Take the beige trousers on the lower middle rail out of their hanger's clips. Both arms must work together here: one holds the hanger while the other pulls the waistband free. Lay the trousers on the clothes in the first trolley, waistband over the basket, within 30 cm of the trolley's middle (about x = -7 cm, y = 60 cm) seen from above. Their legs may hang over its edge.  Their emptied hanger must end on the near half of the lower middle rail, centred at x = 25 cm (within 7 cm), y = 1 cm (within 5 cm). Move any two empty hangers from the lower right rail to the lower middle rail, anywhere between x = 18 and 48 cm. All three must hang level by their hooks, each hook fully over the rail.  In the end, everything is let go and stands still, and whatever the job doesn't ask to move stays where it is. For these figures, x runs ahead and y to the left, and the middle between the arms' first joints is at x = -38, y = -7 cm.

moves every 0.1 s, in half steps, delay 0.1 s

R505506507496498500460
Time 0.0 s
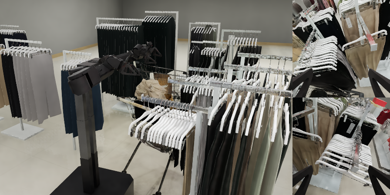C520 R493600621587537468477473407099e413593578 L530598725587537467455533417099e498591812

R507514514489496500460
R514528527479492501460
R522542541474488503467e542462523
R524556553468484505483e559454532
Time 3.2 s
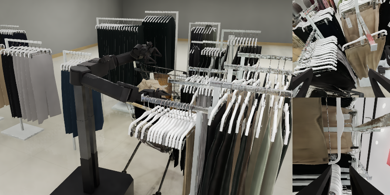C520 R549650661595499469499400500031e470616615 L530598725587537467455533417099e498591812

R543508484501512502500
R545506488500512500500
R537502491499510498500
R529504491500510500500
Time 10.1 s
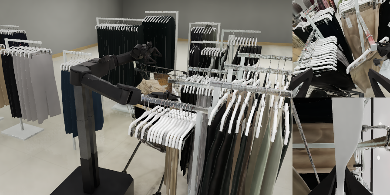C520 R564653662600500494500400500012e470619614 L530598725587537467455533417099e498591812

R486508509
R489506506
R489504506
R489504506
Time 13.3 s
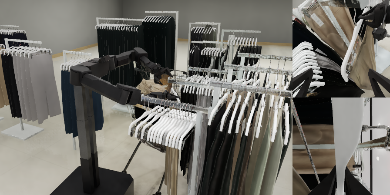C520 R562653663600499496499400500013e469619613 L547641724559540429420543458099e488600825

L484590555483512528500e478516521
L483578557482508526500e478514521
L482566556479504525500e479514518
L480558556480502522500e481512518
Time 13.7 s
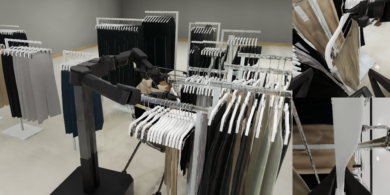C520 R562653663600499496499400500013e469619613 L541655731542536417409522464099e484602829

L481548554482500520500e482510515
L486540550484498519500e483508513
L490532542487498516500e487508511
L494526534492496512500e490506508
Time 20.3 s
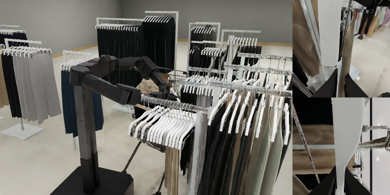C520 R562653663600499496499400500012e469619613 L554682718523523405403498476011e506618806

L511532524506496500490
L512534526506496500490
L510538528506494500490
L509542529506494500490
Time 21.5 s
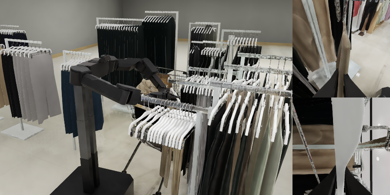C520 R562653663600499496499400500012e469619613 L553692722524527407403499475008e507621805

L507492502
L505492502
L504492500
L503494497
L503494497
L502496499
L503496501
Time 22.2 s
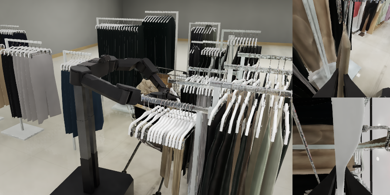C520 R562653663600499496499400500012e469619613 L554691722524527407403499474008e507621805

hold
L502496499
L501496497
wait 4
R502486493500510500490
R504472488500518500490
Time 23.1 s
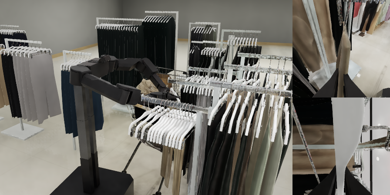C520 R562653663600499494499400500012e470619614 L554691722525526407403499474008e507621805

R510472488499526498490
R513480489503534497490
R518484496503534497490
R522480485503536497490
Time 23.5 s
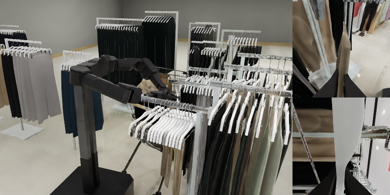C520 R562652659596500474501400502012e472618617 L554691722525527407403499474008e507621805

R523482475503538497490
R521480477502536495490
R517482487502524495490
R515486488503520497490
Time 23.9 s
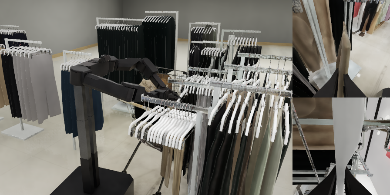C520 R565651656588500452501400502012e476619625 L554691722525527407403499474008e507621805

R513490483503522497490
R513488489503516497490
R511492496503508497490
R511496494503506497490
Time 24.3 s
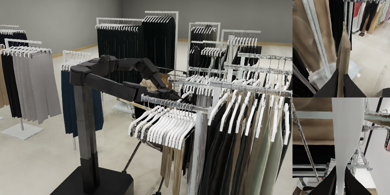C520 R566652654582500443501400502012e478620629 L554691722525527407403499474008e507621805

R510496492503506497490
R507496495
R505494496
R503494497
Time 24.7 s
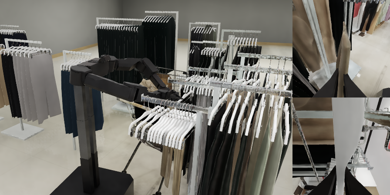C520 R567652653581499441500400501012e478621630 L554691722525527407403499474008e507621805

R503494497
R503494497
R502494499
R503494501
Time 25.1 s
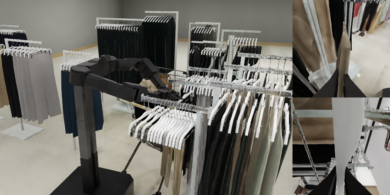C520 R567652653580499440500400501012e478621630 L554691722525527407403499474008e507621805

R501494502
R501496502
R500498500
hold
R500498500500500500520
R500500500500500500520
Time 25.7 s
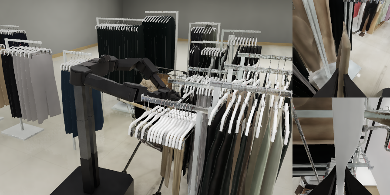C520 R567652653580499440500400501013e478621630 L554691722525527407403499474008e507621805

R500502500500500500518
hold
hold
hold
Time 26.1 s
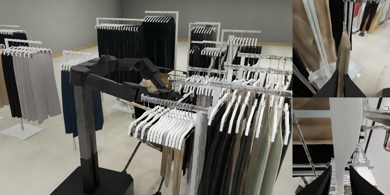C520 R567652653580499440500400500031e478621630 L554691722525527407403499474008e507621805

R486502509 L489500476
R473502520 L479500450502500499493
R466502534498486501500 L462498427
R462502542500474500500 L448494406498508505493
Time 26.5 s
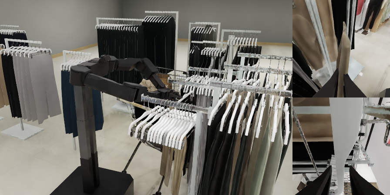C520 R565652654579500439500400499031e478621630 L555692719528529409404502471008e507621804

R462506531498476501500 L450494416498510505493
R450504514498474501500 L442498430500508504493
R434500518498468501500 L443500438
R433500514499470503500 L439500444500506504493
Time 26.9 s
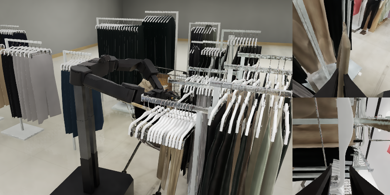C520 R557653660588500452500400499031e475621624 L548691706527530409404502472008e509622800

R431500509498472501500 L425502459500508506493
R423496505498472501500e456500433 L418506481500506506493
R414500498499472503500e449500425 L412508494500506506493
R437500496503482501500 L431516504503504508493
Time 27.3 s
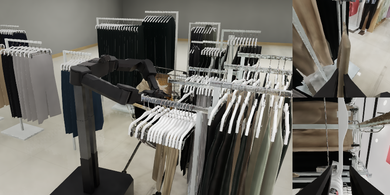C520 R545652660595499468499400501031e469619612 L539688699525530408403502474008e510623799

R437500496503484501500 L432524517505504509493
R429502492500480500500 L426526525505502507493
R415506482499478503500 L415522529503502508493
R439506478500488504500 L429524520503504509493
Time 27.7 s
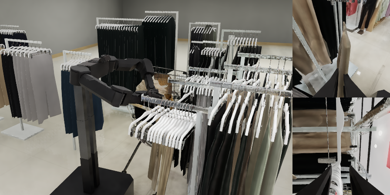C520 R534651658598499479499400500031e461619603 L530688701526531408404503474008e507622803

R445504478501492502500 L427520521503504509493
R442500470500494500500e444508452 L428514531505500507493
R430502455e427510442 L415514542503500509493e465514549
R449504459 L428518531503502509493e473518538
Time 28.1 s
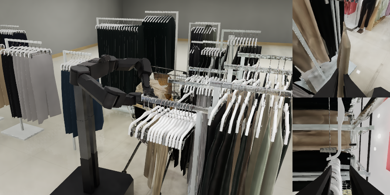C520 R524652651599499483499400501031e452618594 L521687705526532409404503473008e504622808

R455502470503498501500 L437512536502498510493
R453498466502500499500 L446494544500496504493
R443502444503506501500 L438490557498494505493
R456506455 L444506544501496508493
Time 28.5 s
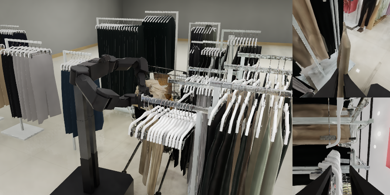C520 R517651642598498481498400500031e442618587 L513686713529533410404502470008e498622816

R455508465500502504500 L446502544502498510493
R451506459501502502500e433506469 L447492554501496508493
R442504447501504502500e418506464 L451480569500492506493
R455506453503506501500 L459492549502496506493
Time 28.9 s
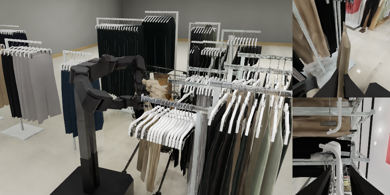C520 R509652632597500477500400501031e431618581 L508683723533533411406501466008e490619825

R462496465502502499500 L462480535500498506493
R456496463502502499500 L463462533498498505493
R444498446500506500500 L467442542497496503493
R456504456501506502500 L481452530
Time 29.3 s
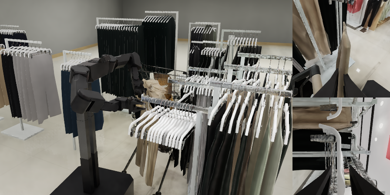C520 R503651621596499473499400500031e419617577 L503678731534534413407500463008e480614833

R458506467501504502500 L486448520497498499493
R455506463501502502500 L483438517496498500493
R443506444501506502500 L484422525493496498493
R454508455501506502500 L487444517
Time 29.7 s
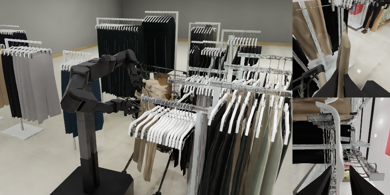C520 R496651612595498469498400500031e408615574 L501668737537533413408500461008e468607840

R460508466501504502500 L489448517
R456508461501504502500 L486440520498500501493
R447508443499508503500 L490424531496494495493
R456508455500506504500 L492446518497496497493
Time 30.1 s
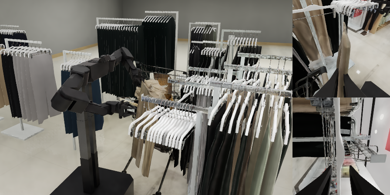C520 R489651602594498465498400500031e397613573 L500656741537532413408499460008e455603844

R467508468500504504500 L489450517497498499493
R467506469501504502500 L486442520498500501493
R465506462 L490426531496496495493
R470510466499506503500 L494450519498496494493
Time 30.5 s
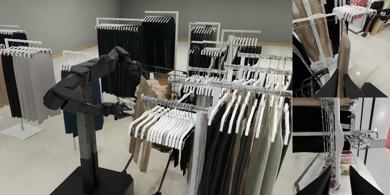C520 R483651596593498464498400500031e388611573 L499645745538531413409498459008e442601847

R480512473499508503500 L494454519499496496493
R486512484 L487446524498498501493
R484510485 L494430536497494497493
R486510486 L502454527499494496493
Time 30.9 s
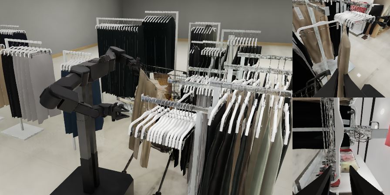C520 R480651592592497462497400500031e384610574 L497634750540529413409498458008e430601848

R487512488500504504500 L503460531499492498493
R491512493 L503452542497490503493
R492510496 L505438554497488499493
R492508496 L509460541499490498493
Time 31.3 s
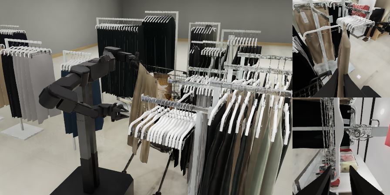C520 R480651591592497461497400501031e383610574 L496624755542528414411497455008e420601848

R492508496 L510466545498488501493
R492506496 L505458554495486504493
R495504498 L508448567496482501493
R498504501 L511468553499486503493e462482489
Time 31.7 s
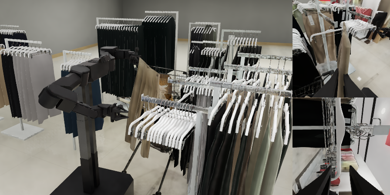C520 R479652591592498461498400501031e383610574 L495615762547526416413495450008e411600846

L512474555497486503493e465480487
L508476563495484510493
L511472581498478511493
L512482562499484509493
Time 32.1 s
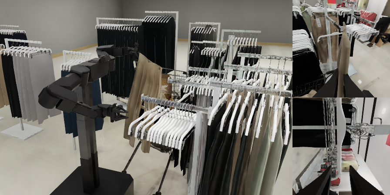C520 R479652590592499461499400500031e382610574 L495607772552525418417492445008e402599844

L512488555498486507493
L508488550497486510493
L510486556499484509493
L510490550498486507493
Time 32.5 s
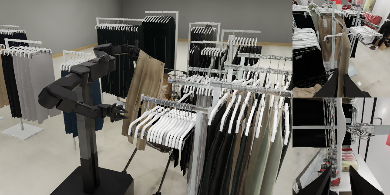C520 R479652591592499461499400500031e382610574 L496603781557525422422488439008e397597842

L509492541498488507493
L505496532500492506493
L506500528500492506493
L508500527498492507493e494468489
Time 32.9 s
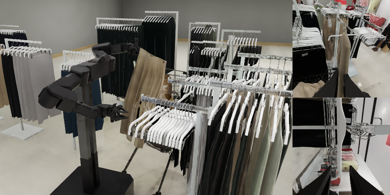C520 R479652591592499461499400500031e382610574 L496601786560525424425487436008e394595840

L506498528500492506493e493466488
L509500529500492506493
L507498525500492504493
L505498526498492505493
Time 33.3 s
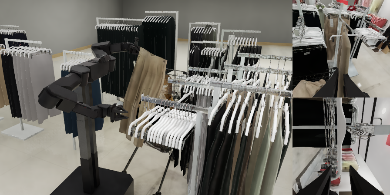C520 R479652591592499461499400500031e382610574 L496600789562525425426485434008e393592839

L504502522500494506493
L506504517500494506493e499476492
L507506512502496506493
L506506511
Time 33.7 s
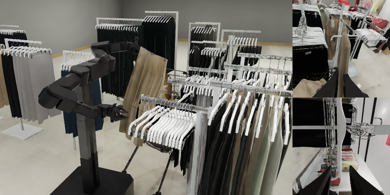C520 R479652591592499461499400500031e382610574 L496599790562525426427484433008e393592839

L507506512
L507506512
L503504509
L502502506
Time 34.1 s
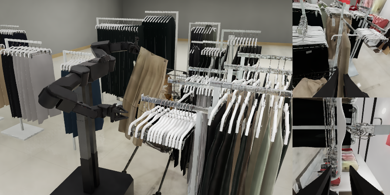C520 R479652591592499461499400500031e382610574 L497599791563527427428484432008e393590838

hold
hold
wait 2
L503500509498496501493e498506501
L512500538496488501493e496522506
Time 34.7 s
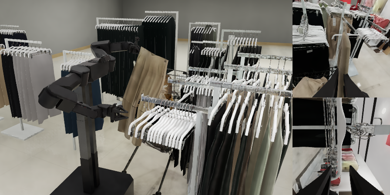C520 R479652591592499461499400500031e382610574 L497599792563527427429483432008e393590838

L523502581492478501493e493544509
L534502626485466499493e493572515
L540510660478458504493e498590518
L536526679471456509493e507604519
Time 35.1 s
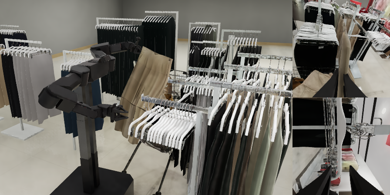C520 R479652591592499461499400500031e382610574 L501601809574527438442477421008e391598839

L533548686464456511493e517614517
L528568686456458514493e532620516
L523590677449462519493e541620513
L521610654444470521493e554616508
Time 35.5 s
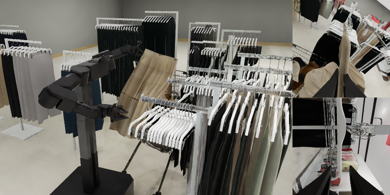C520 R479652591592499461499400500031e382610574 L505614845586526456473451417008e393619842

L522624624440478522493e563610504
L526630593439486525493e571598502
L530622564442494521493e574584498
L534608539447500518493e575570496
